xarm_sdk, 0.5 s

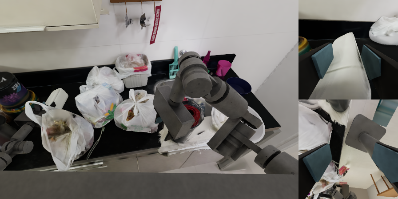R 325 -59 481, -6 12 -99, -91 -42 0, 69. L 571 580 292, 98 -2 -21, -3 -100 -1, 50. Base. Camera 70 -1 954, 64 -1 -77, 1 -100 1
right.set_servo_cartesian([324.7, -59.4, 481.1, -180.0, 7.8, -64.9])
right.set_gripper_position(720)
left.set_servo_cartesian([570.8, 579.6, 292.1, -177.3, -78.1, -4.1])
left.set_gripper_position(516)
base.move(0.0, 0.0, 0.0)

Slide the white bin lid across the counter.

right.set_servo_cartesian([324.6, -59.3, 481.2, -180.0, 7.7, -64.9])
right.set_gripper_position(707)
left.set_servo_cartesian([503.2, 584.9, 292.0, -176.4, -78.0, -0.2])
left.set_gripper_position(501)
